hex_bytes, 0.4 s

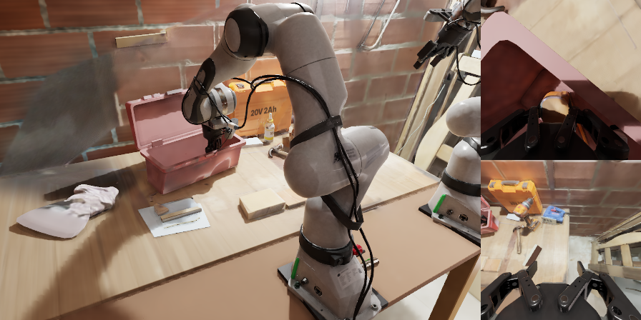R 653 242 1148, -23 87 42, 89 1 46, 90. L -99 610 1117, 6 100 3, -21 4 -98, 55. Camera 633, 0 48 88, 100 0 0

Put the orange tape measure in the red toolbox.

80080080080080080000080280480280380080ED78
